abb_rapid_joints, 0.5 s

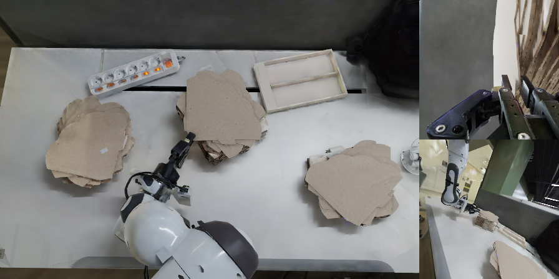R joints 40 47 3 -114 -106 99 70, 600 223 119, 86 -51 -8, -7 5 -100, 19. Camera 255 167 1193, 30 0 -95, 0 -100 0
MoveAbsJ [39.8,46.8,3.0,-113.7,-105.6,98.9,70.1], vmax, fine, tool0;
g_MoveTo 19.1;

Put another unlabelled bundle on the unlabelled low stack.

MoveAbsJ [39.8,45.7,3.1,-114.3,-105.5,99.1,69.3], vmax, fine, tool0;
g_MoveTo 0.0;
